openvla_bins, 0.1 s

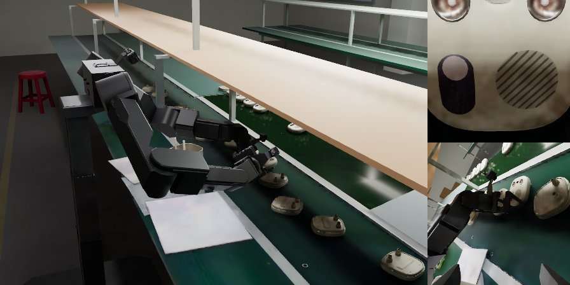R 139 61 1583, 23 -16 96, 53 85 1, 58. L 171 92 2018, 37 81 44, 35 32 -88, 99. Camera 804, 0 -94 -34

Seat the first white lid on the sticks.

128 128 128 128 128 128 150 130 127 129 128 128 128 255
